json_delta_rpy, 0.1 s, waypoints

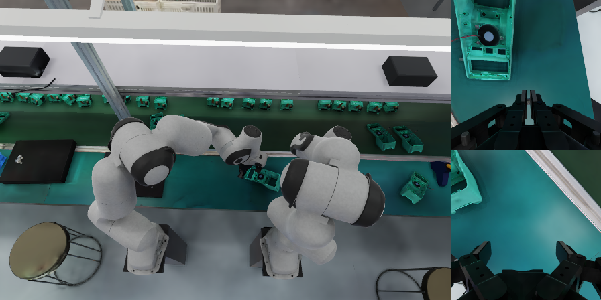R 332 -452 133, 3 4 -100, 70 -71 -1, 85. L 297 -127 97, -15 5 -99, -94 30 16, 5. Camera -164 -49 1202, 48 1 -88, 3 -100 1

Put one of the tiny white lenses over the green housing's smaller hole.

{"right": {"position": {"x": 1.6, "y": -35.4, "z": 1.0}, "rotation": {"roll": -1.0, "pitch": 0.9, "yaw": -4.4}}, "left": {"position": {"x": 0.2, "y": -60.6, "z": -8.0}, "rotation": {"roll": 0.2, "pitch": 0.8, "yaw": -2.3}, "grip": 0.00}}
